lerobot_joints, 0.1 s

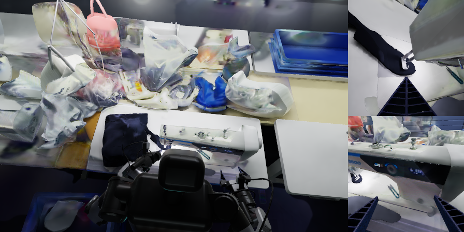R joints 65 -45 -13 -137 5 -16 -46, 243 -314 217, 93 27 -27, 28 -96 -1, 103. L joints 4 30 -26 -111 20 26 49, 387 102 49, 75 -43 -50, -11 -83 55, 0. Camera -154 -4 1401, 52 3 -86, 9 -100 2
{"right_j1.pos": 65.1, "right_j2.pos": -45.1, "right_j3.pos": -12.5, "right_j4.pos": -137.4, "right_j5.pos": 4.9, "right_j6.pos": -16.0, "right_j7.pos": -46.5, "right_grip.pos": 100, "left_j1.pos": 4.3, "left_j2.pos": 30.2, "left_j3.pos": -25.6, "left_j4.pos": -111.1, "left_j5.pos": 19.8, "left_j6.pos": 26.3, "left_j7.pos": 49.4, "left_grip.pos": 0}

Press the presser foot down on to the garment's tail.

{"right_j1.pos": 65.1, "right_j2.pos": -45.1, "right_j3.pos": -12.5, "right_j4.pos": -137.4, "right_j5.pos": 4.9, "right_j6.pos": -16.0, "right_j7.pos": -46.5, "right_grip.pos": 100, "left_j1.pos": 3.6, "left_j2.pos": 29.7, "left_j3.pos": -25.8, "left_j4.pos": -110.2, "left_j5.pos": 19.9, "left_j6.pos": 26.1, "left_j7.pos": 49.5, "left_grip.pos": 0}
